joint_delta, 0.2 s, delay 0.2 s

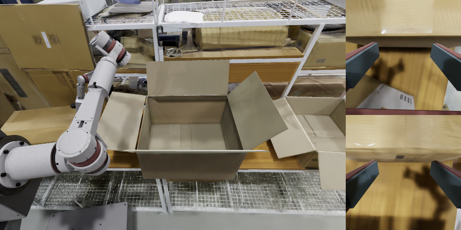R joints 12 78 -39 -75 127 39 -46, 603 -98 191, 11 38 -92, 99 -3 10, 74. L joints -14 34 25 -91 -116 62 67, 615 420 191, 9 -38 -92, -99 2 -10, 73. Torso joints 631. Base. Head 18 45. Camera -271 -594 981, 71 -8 -70, -14 -99 -3

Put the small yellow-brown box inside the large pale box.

R481506494506492484500499 L519507505505504479504500 B500500500
